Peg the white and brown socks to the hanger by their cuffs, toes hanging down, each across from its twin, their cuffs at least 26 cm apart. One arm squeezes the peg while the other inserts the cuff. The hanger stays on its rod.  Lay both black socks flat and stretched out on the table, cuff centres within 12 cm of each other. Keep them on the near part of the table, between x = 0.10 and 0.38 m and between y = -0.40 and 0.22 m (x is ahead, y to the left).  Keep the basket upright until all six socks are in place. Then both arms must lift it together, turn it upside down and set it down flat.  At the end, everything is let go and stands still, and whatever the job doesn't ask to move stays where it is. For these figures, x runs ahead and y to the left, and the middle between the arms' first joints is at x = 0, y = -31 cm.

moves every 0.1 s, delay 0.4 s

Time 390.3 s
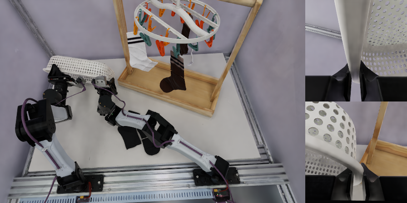C558 R446685410505482598599486492013 L384663411499468595509594532011

L502499501
L502499501
L502499501
hold
R500500500500500500527
R500500500500500500527
R500502500499500496522
R498511498496500488500 L497498499500497502490
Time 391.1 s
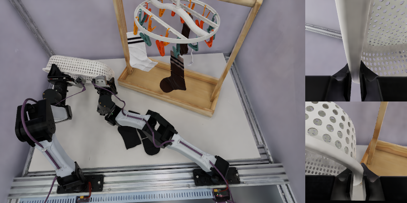C558 R446685410505482598599487492013 L384663411500467594509594533011

R497514497495500486500 L497497499500497503490
R497514497495500486500 L497497499500497503490
R497513497495500487500 L498497499500497504490
R497509497496500489500 L498497499501498503490
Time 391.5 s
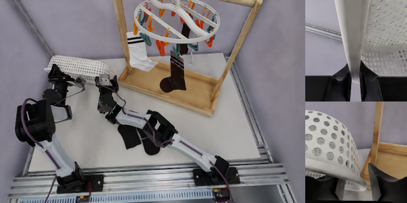C558 R446681412508479597600501492039 L384663411501467595513594532011

R498503498498500493500 L498497499501498502490
R498499491500500497500 L498498499
R498499484 L498498499
R496500470 L498499500
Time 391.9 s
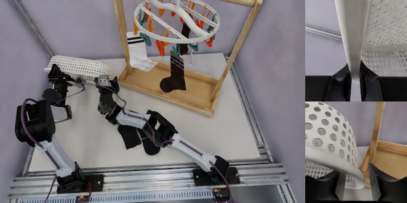C558 R447684412507481598599493492039 L384663411501468595512594532011

R495498457502499505500 L498499500
R495493463502499507500
R501486461501498509500
R508479462500497510500
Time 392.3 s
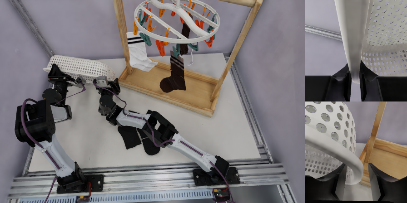C558 R447688410506484598598483492039 L384663411501468595510594532011

R512481469500498510500
R514474470499496513500
R512473468498494514500
R515480465496492511500
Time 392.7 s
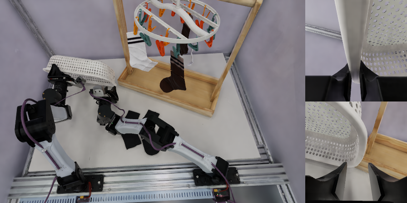C558 R445690399501484599598480496039 L384663411500468595510594532011

R508483474497493511500
R510478469495490511500
R514478461492486509500
R512489467492488506500
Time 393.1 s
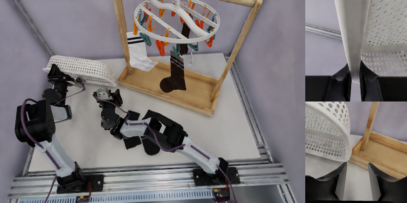C558 R452683389498489599598481500039 L384663411500468595510594532011

R501488478495492508500
R490498493498495508500
R490518499497497502500
R491520499497498501500
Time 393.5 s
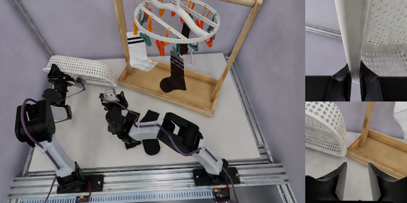C558 R459676380490494599598484509039 L384663411500468595510594532011

R492518500
R493516500
R494513500
R496505499
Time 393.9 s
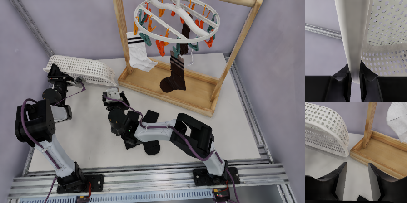C558 R460669376485495599599490514039 L384662411500468595509594532011

R498497499
R499493499
R500493500
R500493501
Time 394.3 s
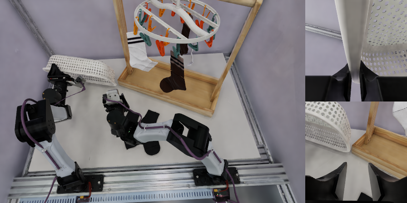C558 R458675376484497599598490515039 L384662411500467594509594533011

R500493501
R500493501
R500494501
R501494501
R501495500
R501496500
R501496500
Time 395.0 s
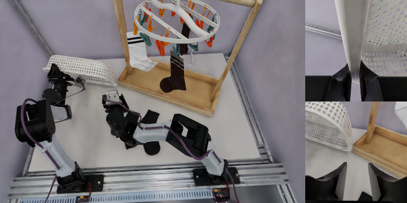C558 R458675376484498599598491516039 L384662411500467594510594533011

R501497500
R501497500
R501497500
R501498500
R501498500
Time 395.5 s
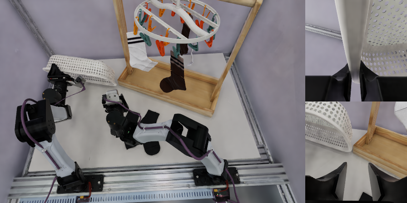C558 R458675376484497599598491516039 L384662411500467594510594533011

R501498500 L500504499
R501498500 L500507498
R501498500 L500507498
R501498500 L499511497
L499515497
L499516497
L500515498
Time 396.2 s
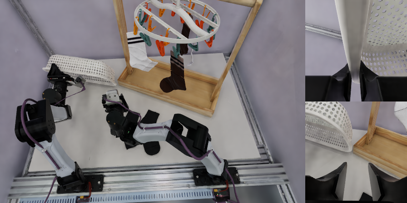C558 R458674376484497599598492516039 L384662411500466594509594533011

L501512497
L501511497
L501510496
L501510497
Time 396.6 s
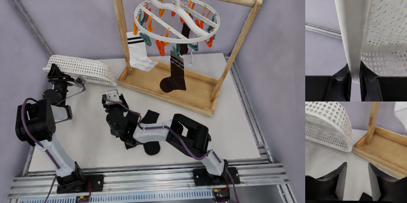C558 R458674376484497599598491516039 L384662411500466594509593534011

L501510497
L500507497
L500502498
hold
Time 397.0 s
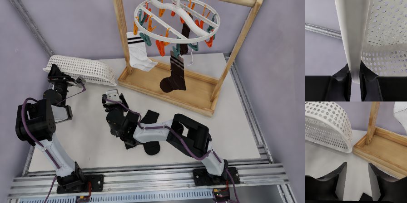C558 R458674376484497599598492516039 L384663411500466594510594534011

hold
L498503496498499501540
L496506493497499501540
L493511486494499501540
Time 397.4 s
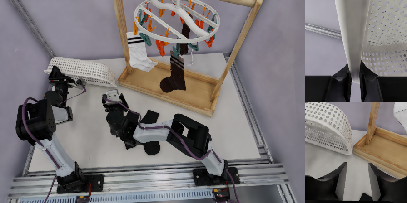C558 R458674376484497599598492516039 L384665411500467594510594533011

L492515482491499501512
L493515478490500502508
L495513477490501503500
L497517479489502504500
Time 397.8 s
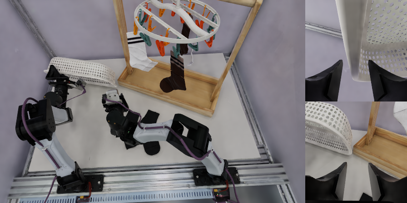C558 R458674376484497599598492516039 L383666409499468595510594532049

L498523481487503504500
L499529484486503504500
L500532485486503504500
L500535486485503503500
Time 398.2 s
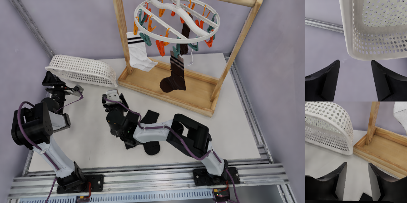C558 R458674376484497599598492516039 L380670401497473596510596527058

L500537486485503503500
L500537486485503503500
L500538486485503503500
L501539487485504503500
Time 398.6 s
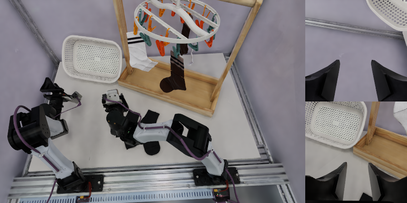C558 R458674376484497599598492516039 L379675395499479598508597521058

L501541488485504503500
L502544489484504503500
L503549490483504502500
L503553491482504502500
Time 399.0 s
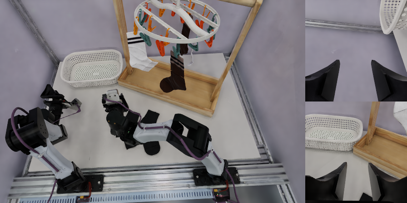C558 R458674376484497599598492516039 L377682389500487599507599513058

L503554491482504501500
L503555491482503501500
L504555491481504501500
L504553491478503500500
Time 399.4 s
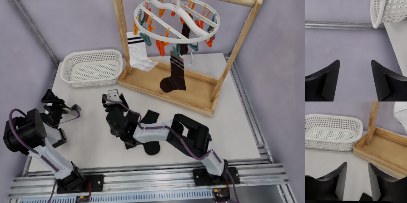C558 R458674376484497599598492516039 L377687386501492600504600508058

L504550491475503500500
L506546490471503500500
L507541488468503500500
L506534483469502500500
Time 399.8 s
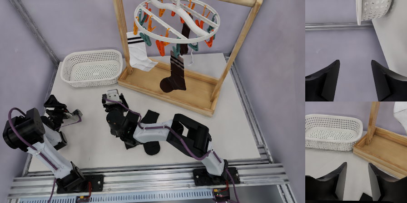C558 R458674376484497599598492516039 L376697383502502600501600498058

L504533480470502500500
L504529475474501498500
L503524471478501498500
L504514468483501497500
